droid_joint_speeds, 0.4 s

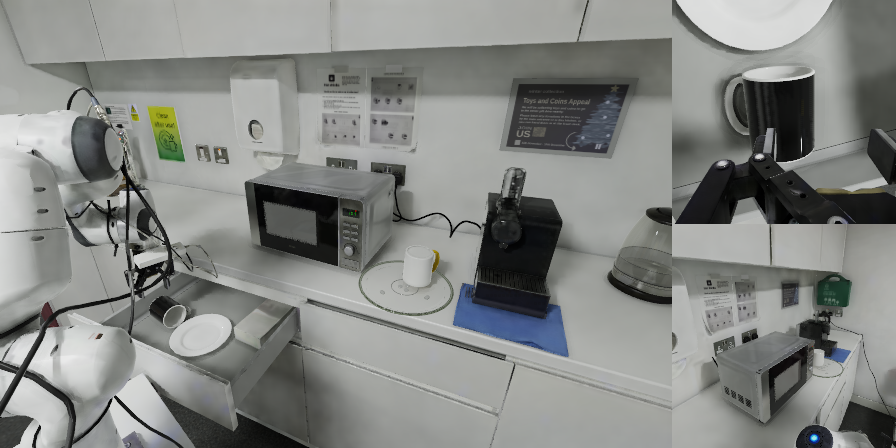R joints 48 21 10 -122 1 141 -36, 293 483 -54, -6 0 -100, -100 -4 6, 71. Camera 38 -539 580, 67 61 -42, 67 -74 -1

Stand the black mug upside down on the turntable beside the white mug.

[0.47, 0.35, -0.20, 0.62, -0.61, -0.67, 0.54, 0.03]
